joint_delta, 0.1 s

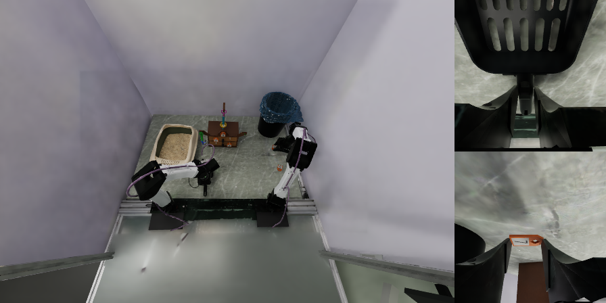R joints -22 123 95 -61 -8 89, 401 -403 49, 5 12 -99, -93 36 0, 46. L joints -55 90 47 -40 -10 -55, 142 97 22, 21 -1 -98, 1 -100 1, 22. Camera -164 2 957, 50 -5 -86, -2 -100 4

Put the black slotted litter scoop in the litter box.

R534373396508554373489 L500500500500500500488
